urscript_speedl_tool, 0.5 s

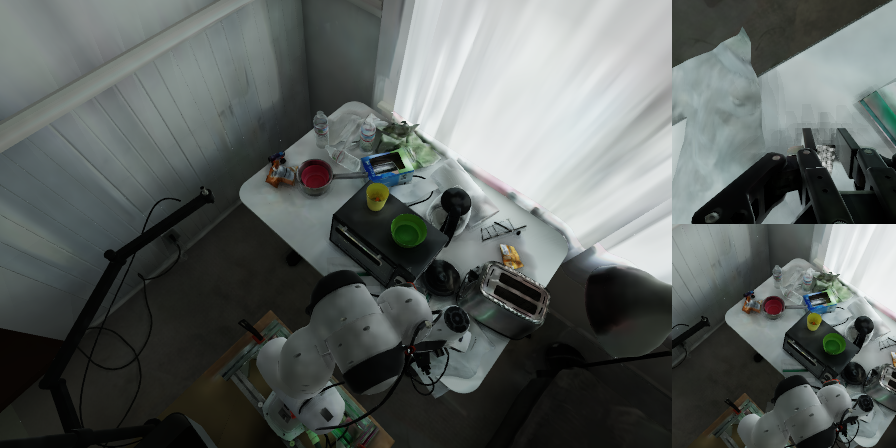R 312 1241 181, 0 100 -1, -32 1 95, 24. Camera 1268, 0 89 45, 100 0 0

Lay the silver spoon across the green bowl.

speedl(in_tool([0.044, 0.001, -0.037, 0.00, 0.20, 0.00]), a=5)
rq_move(255)
